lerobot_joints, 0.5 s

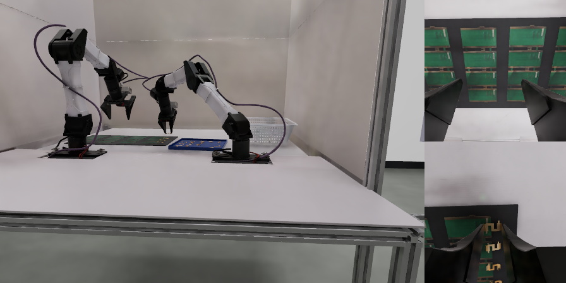R joints 47 142 128 -55 24 45, 403 61 40, 51 -4 -86, -4 -100 2, 27. L joints -3 83 63 -38 -1 -1, 334 290 118, 52 -1 -86, -2 -100 0, 94. Camera -890 -273 226, 98 8 -18, 8 -100 0
{"right_j1.pos": 46.7, "right_j2.pos": 141.9, "right_j3.pos": 128.1, "right_j4.pos": -55.3, "right_j5.pos": 24.4, "right_j6.pos": 44.6, "right_grip.pos": 29, "left_j1.pos": -3.2, "left_j2.pos": 82.8, "left_j3.pos": 62.5, "left_j4.pos": -38.3, "left_j5.pos": -1.1, "left_j6.pos": -1.5, "left_grip.pos": 99}

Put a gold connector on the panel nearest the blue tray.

{"right_j1.pos": 46.6, "right_j2.pos": 142.5, "right_j3.pos": 125.7, "right_j4.pos": -52.2, "right_j5.pos": 24.1, "right_j6.pos": 44.6, "right_grip.pos": 21, "left_j1.pos": -3.2, "left_j2.pos": 82.8, "left_j3.pos": 62.5, "left_j4.pos": -38.3, "left_j5.pos": -1.1, "left_j6.pos": -1.5, "left_grip.pos": 100}
